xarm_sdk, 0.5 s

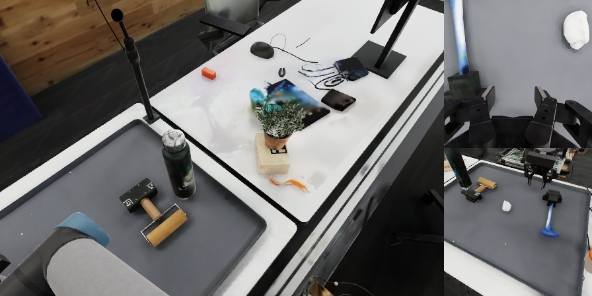R 476 197 119, -4 -6 -100, 14 -99 5, 53. Camera 153 2 812, 39 -44 -81, -74 -67 0
arm.set_servo_cartesian([476.1, 196.6, 119.3, 177.0, 2.9, 7.6])
arm.set_gripper_position(525)

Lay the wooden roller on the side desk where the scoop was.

arm.set_servo_cartesian([522.3, 40.6, 137.6, 173.6, 6.3, 1.5])
arm.set_gripper_position(528)
